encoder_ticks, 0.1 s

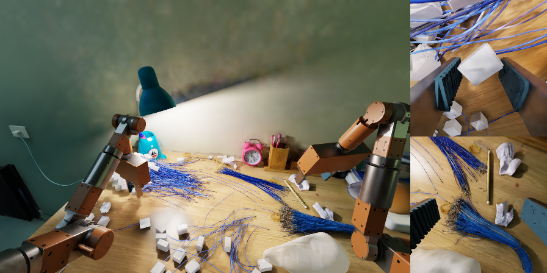R joints 157 -82 -83 -92 7 139 -15, 547 -347 158, 37 7 -93, 18 -98 -1, 88. L joints -145 -102 104 -67 -6 123 15, 610 266 44, 0 0 -100, -59 -81 0, 40. Torso joints 0. Base. Camera 51 3 574, 88 0 -47, 0 -100 0
3838,1114,1102,1001,2131,3626,1881,88,400,886,3228,1282,1985,3445,2223,40,0,0,0,2048

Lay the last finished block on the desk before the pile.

3838,1114,1102,1001,2131,3626,1881,88,411,901,3246,1254,1960,3458,2300,29,0,0,0,2048
